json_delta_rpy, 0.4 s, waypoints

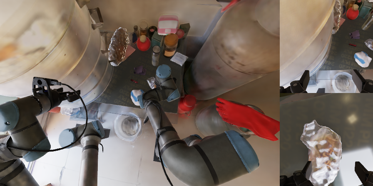R 443 -202 592, -1 0 -100, -98 19 1, 87. L 261 229 954, 50 0 -87, 0 -100 0, 88. Camera 157 -179 1573, 22 11 -97, 16 -98 -8

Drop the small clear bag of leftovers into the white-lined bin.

{"right": {"position": {"x": 2.9, "y": 2.2, "z": -51.2}, "rotation": {"roll": -0.4, "pitch": -1.2, "yaw": -2.7}}}
